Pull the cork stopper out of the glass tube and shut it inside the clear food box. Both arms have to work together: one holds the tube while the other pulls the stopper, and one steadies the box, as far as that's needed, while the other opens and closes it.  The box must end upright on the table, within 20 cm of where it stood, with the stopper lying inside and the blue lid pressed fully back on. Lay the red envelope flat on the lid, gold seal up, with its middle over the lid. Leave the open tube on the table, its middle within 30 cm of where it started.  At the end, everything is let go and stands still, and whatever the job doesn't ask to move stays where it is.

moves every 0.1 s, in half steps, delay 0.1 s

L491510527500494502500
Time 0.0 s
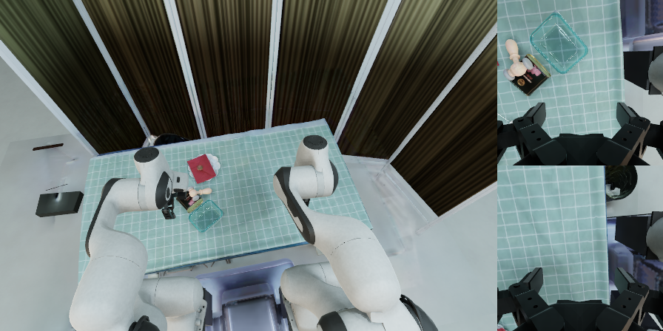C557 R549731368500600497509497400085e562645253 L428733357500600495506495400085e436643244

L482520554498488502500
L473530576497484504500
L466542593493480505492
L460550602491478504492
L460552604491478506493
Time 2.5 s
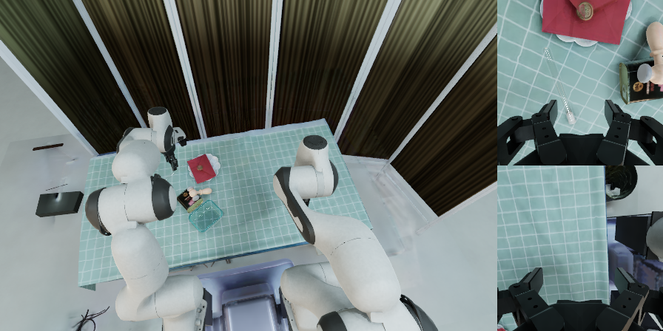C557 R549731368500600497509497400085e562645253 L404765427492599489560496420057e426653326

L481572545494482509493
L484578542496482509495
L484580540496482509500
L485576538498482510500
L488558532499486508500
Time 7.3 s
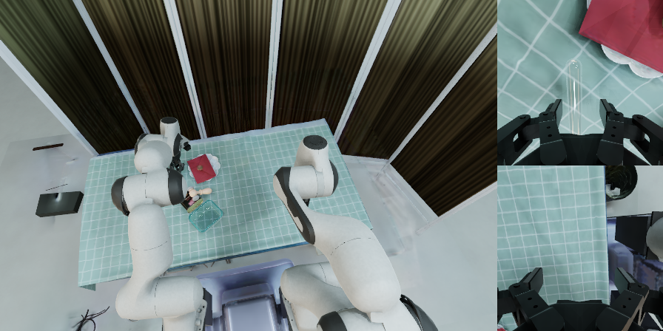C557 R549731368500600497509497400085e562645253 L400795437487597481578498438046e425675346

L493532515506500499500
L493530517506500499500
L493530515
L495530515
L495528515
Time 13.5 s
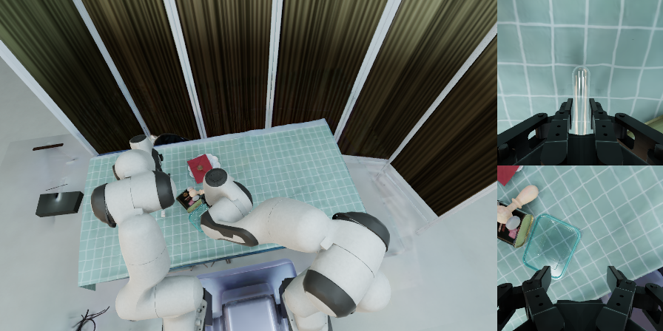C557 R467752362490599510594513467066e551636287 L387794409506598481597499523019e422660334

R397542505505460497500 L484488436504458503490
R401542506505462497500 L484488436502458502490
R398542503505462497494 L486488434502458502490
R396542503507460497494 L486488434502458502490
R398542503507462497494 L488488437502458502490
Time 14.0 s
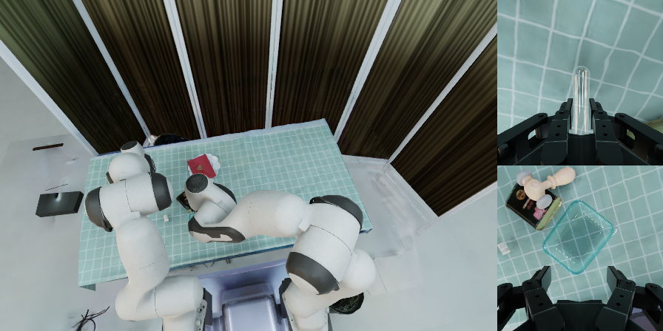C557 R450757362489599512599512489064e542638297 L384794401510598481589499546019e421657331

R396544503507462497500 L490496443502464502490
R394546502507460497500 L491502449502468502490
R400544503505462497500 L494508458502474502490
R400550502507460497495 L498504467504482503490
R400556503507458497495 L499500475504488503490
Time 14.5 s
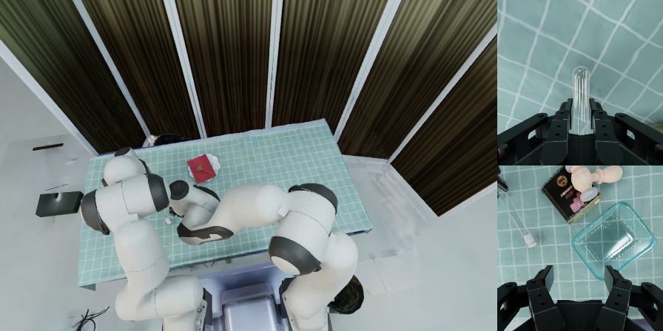C557 R434762361488598515599510512060e533642307 L382795394514597482579500561019e420656329

R414554502507464497495 L499496482504492503490
R416564503507462497500 L499494484503492505490
R418572503509458498500 L499494484503492505490
R434564506507464497500 L499494484503494505490
R438576507507462497500 L501492484504496503490
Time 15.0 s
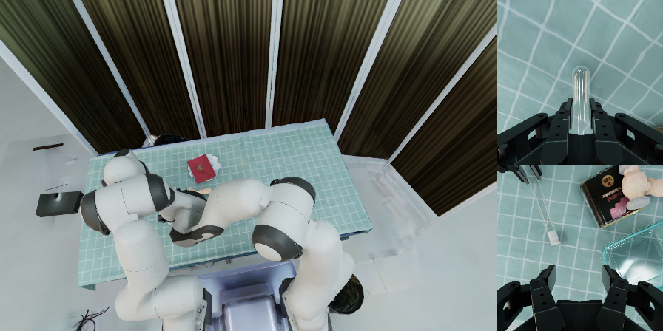C557 R421770360486598517593507535055e523649315 L382796393514597482577500564019e420656328

R441584509509458496500 L501492486
R451574509509466498500 L500492490
R452578507509466496494 L499494496
R456574508509466496494
R456570508509466498494 L498502502
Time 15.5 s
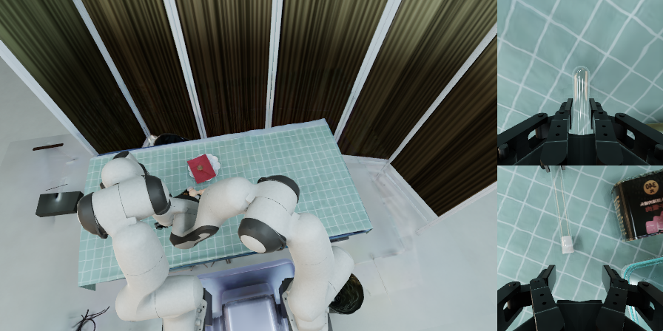C557 R413781360485597518584503555053e515656321 L382794391514598484576500565019e420654326

R466554508506476499500 L497506504
R471550511504484499500 L498506502
R477544512504490499500 L498506502
R479542512504494501500 L498506502
R482536511502494500500 L498506502
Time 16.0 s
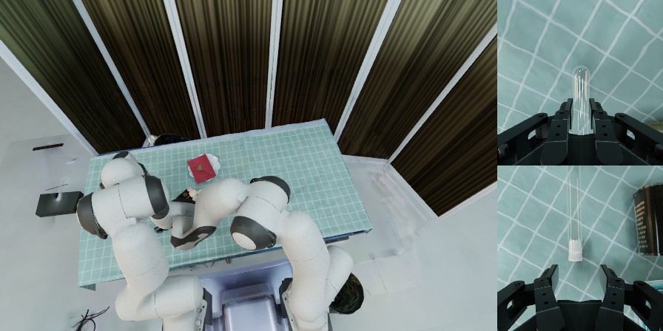C557 R409789360484597519577500563049e510662324 L382794391514598484576500565019e420653326

R484534509 L498506502
R486532510 L497506504
R486534510 L497506504
R486534510 L497506504
R484536509 L499504504
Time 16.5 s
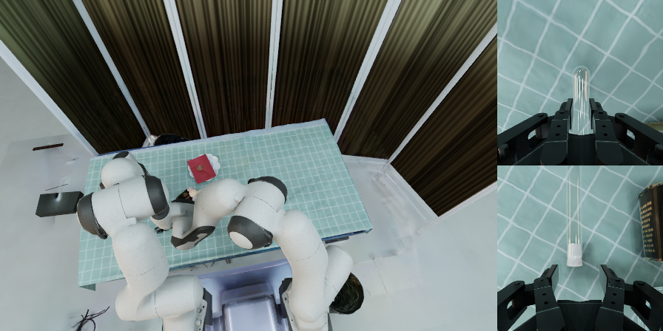C557 R409792361484597519577500564049e508664325 L382794391514598484576500565019e420653326

R484532507 L499504504
R486526508 L499502506
R487520506 L499500506
R489516506 L499498506
R489516506
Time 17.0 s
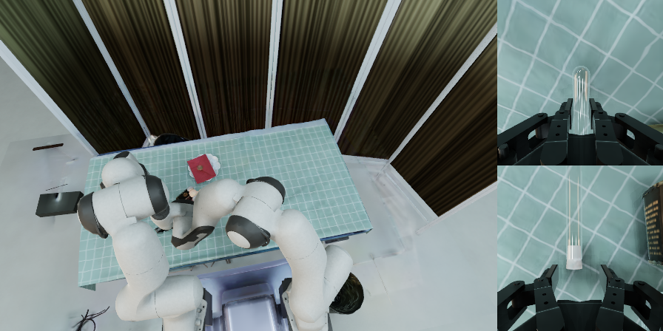C557 R408795361484597519577500564049e507666326 L382795391513598484576500565019e420654326

R489516504
R491516504
R493512503
R496508501
hold
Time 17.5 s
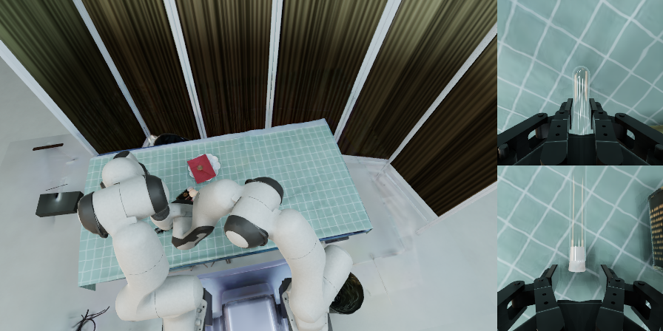C557 R407797362484597519576500565049e506667327 L382795391513598484576500565019e420654326

hold
R502494500
R502494500
R502496498
R504496499
R504496499
R504496499
R504496499
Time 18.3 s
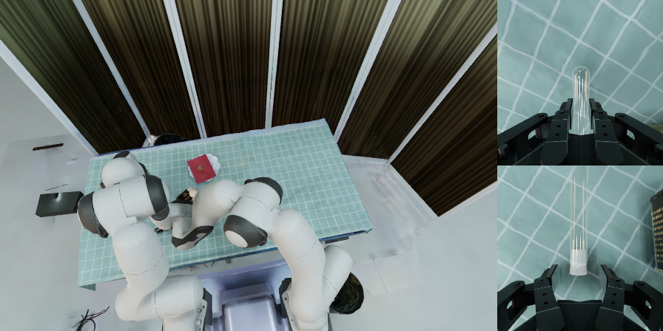C557 R406797362483597519576500565049e505668327 L382795391513598484576500565019e420654326

R504496499
R504496499
R504496499
R504496499
R504496499
R504496499
R504496499
R504498499
R505498497
R505500497
R504500499
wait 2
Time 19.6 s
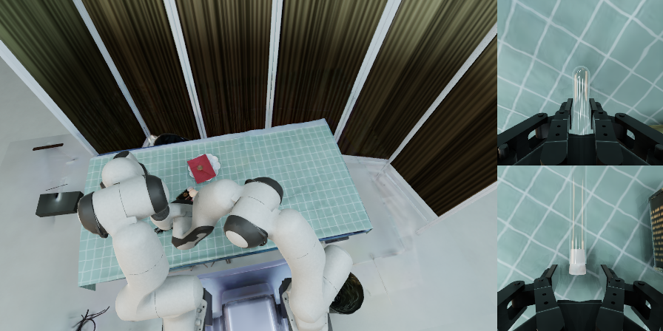C557 R407797362483597519576500565049e506668327 L382795391513598484576500565019e420654326

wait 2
R503500496
R504500491
R504500491
R503500493
R501498496502500500460
R498498498502500500460
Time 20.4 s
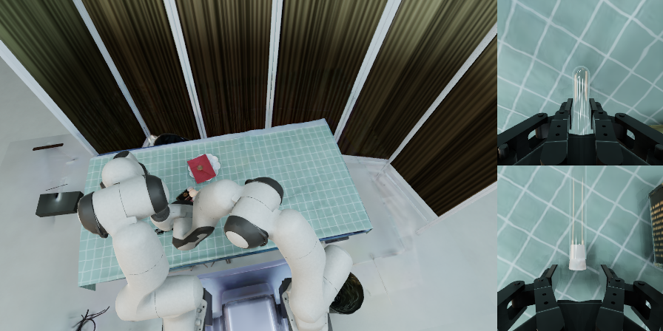C557 R408797361484597519576500565049e506667327 L382795391513598484576500565019e420654326

R498498500500500502460
R498500500500500500465
R498500500500500500480
R500502500500500500483
R500502500500500500483
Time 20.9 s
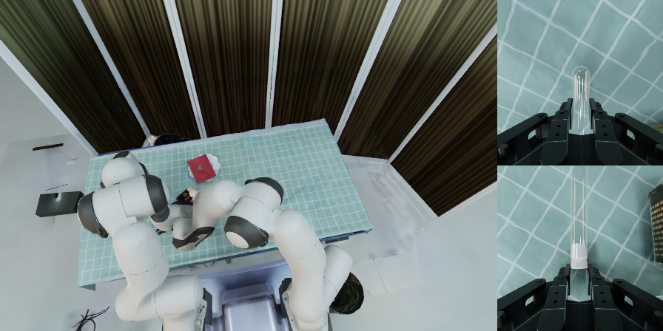C557 R407796361484597520576500565017e506667326 L382795391513598484576500565019e420654326

R500500500500500500483
R500500500
hold
R498500500
R498500500
R503500494
R508500487
R516500481
R521502475
R524500470
R526500468
R528474473497502504490 L498508502
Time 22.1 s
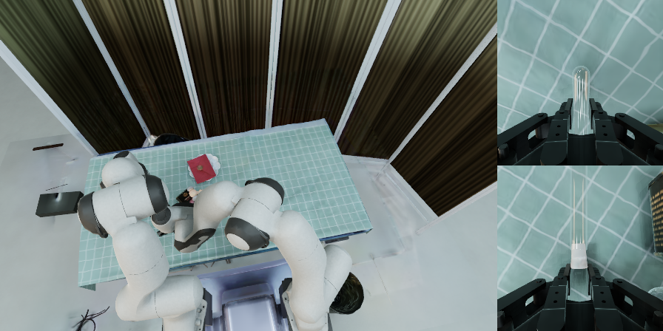C557 R410797358484597519576500565017e507665325 L382795391514598483576500565019e420654326

R526452479495506507490 L500514502
R530424493487516514490 L500522502
R532406502476526518490 L500528502
R530422504479522516490 L500528502
R531420508475522516490 L498528502502500500520
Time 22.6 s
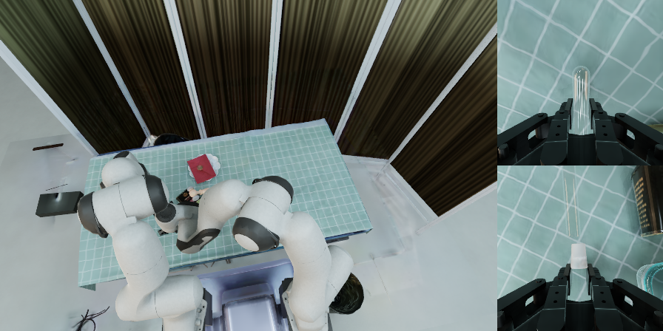C557 R414788356480597516582507557017e513659323 L382795391514598483576500565019e420654327

R531422506472524517490 L497524504502500500520
R522440500475518514490 L499520504502500500520
R529436508475520516490 L499518504502500500511
R537434511470524517490 L499516506
R548434517464528518490 L499516504
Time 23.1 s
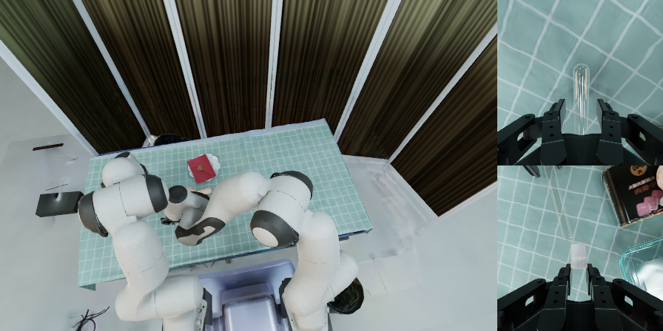C557 R419775359473596505589523539017e525651323 L382797391513598483576501565039e419655327

R558434525463530515490 L502512502
R569444533463530513490 L504478503
R573454534461530513490 L506442503
R569466531465526512490 L516412503502500500500
R564476528468524510490 L527388497504498501500
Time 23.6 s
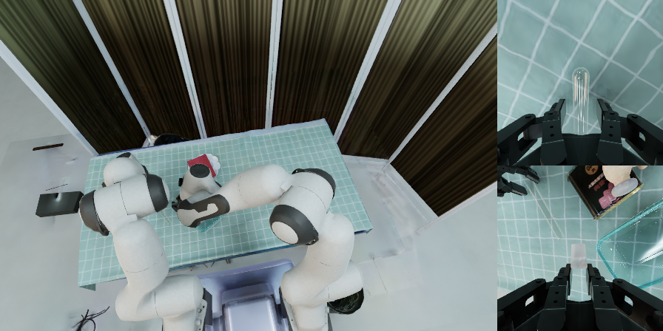C557 R430765365464593490592537511017e537646322 L381797392513598484576501565038e420655327

R554482524470520511490 L536378491
R551484522470518511490 L546376480501498504500
R550484524470518511490 L555382470499496506500
R548482525472516509490 L560392464499496506500
R551480530470518509490 L573406461499496506495
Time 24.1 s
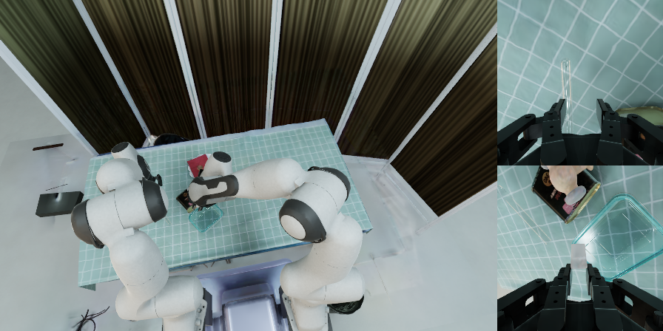C557 R443765371458588478591540487017e544645323 L387780395512599489576498565038e423647317

R551478532470518511490 L581418460499496506495
R543476530471516511490 L577434460499496506495
R540478534471516511490 L585448459499496506500
R536478535471516511490 L593460461499496506500
R532480537470516511490 L595468461499496506500
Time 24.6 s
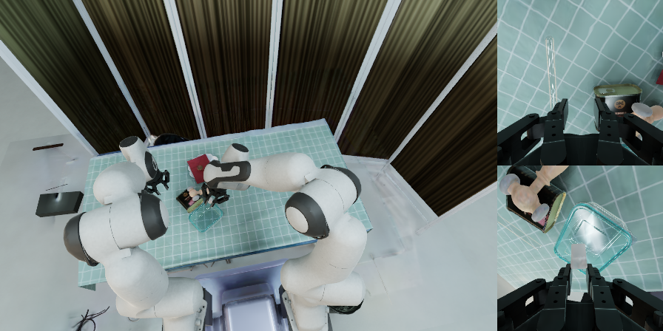C557 R456766376455583468588535468017e549645325 L400769394510599491575499566033e427642306

R528486536468518510490 L598476464500496508500
R522490537465520512490 L598480466502496509500
R515496537465520512490 L600484468504496509500
R500496531471514513490 L571486471505498507500
R496502532471514513490 L571486471505498507500
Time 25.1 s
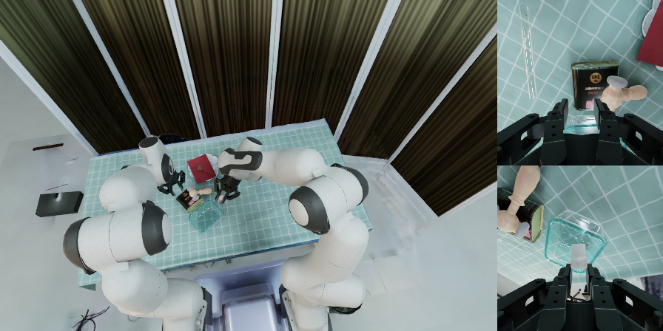C557 R467766381453579460584527453017e552646328 L418767392508599492574500568033e430639300

R496508532469516513490 L571486471505498507500
R504512535465518512490 L583486471504496509500
R498508534471512513490 L564486471503496507500
R501512537469514513490 L568492472505496507495
R503518539466514510490 L570498473505496507495
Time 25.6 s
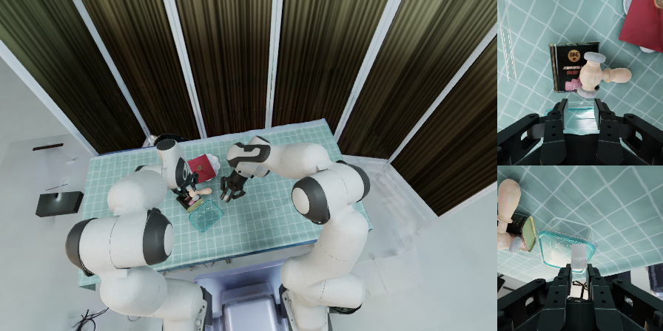C557 R472769383448572454579519442017e556650334 L433767391507600494573500568032e432638297

R505522538466514508490 L570502473506496509500
R509532540462514507490 L577514472506496509500
R509538540462514505490 L574520473506498509500
R507538538465512504490 L566522476504498509500
R498528534475508505490 L541516479503498507500
